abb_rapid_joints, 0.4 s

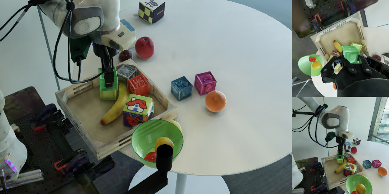R joints 9 -16 -10 -157 -5 139 27, 379 -4 140, -4 -1 -100, 38 92 -2, 49. Camera 12 -795 1027, 36 56 -75, 84 -54 0
MoveAbsJ [9.2,-15.7,-10.0,-156.9,-4.6,139.0,27.0], vmax, fine, tool0;
g_MoveTo 48.7;

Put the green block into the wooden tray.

MoveAbsJ [9.0,-26.6,-7.5,-169.7,-5.5,143.2,30.4], vmax, fine, tool0;
g_MoveTo 9.0;
